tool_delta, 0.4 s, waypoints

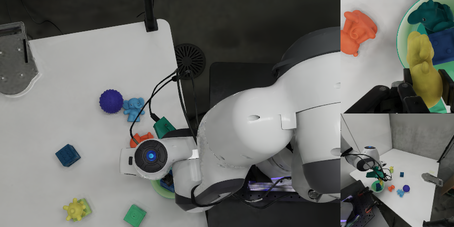R -36 1063 53, 1 100 -1, 67 -2 -74, 34. Camera 1234, 0 98 20, 100 0 0

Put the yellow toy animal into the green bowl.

R492510508501501490466
